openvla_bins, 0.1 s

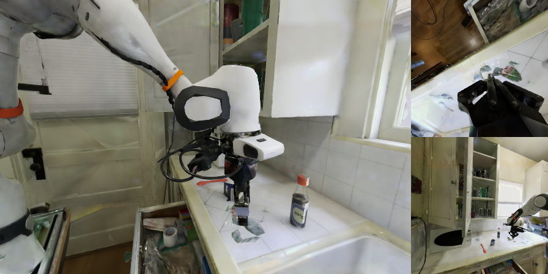R 90 197 400, 7 98 17, 23 -18 96, 3. Camera 390, 0 -98 -20

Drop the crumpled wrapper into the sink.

135 129 122 128 128 127 0
